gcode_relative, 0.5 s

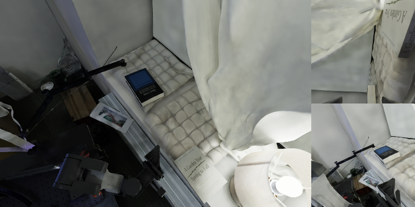R 394 -108 138, 96 29 2, 3 -3 -100, 74. Camera 297 -271 891, 24 43 -87, 88 -48 0

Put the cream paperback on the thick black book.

G91 G1 X3.3 Y-54.3 Z-9.2 A0.2 B0.0 C0.3 S74.0
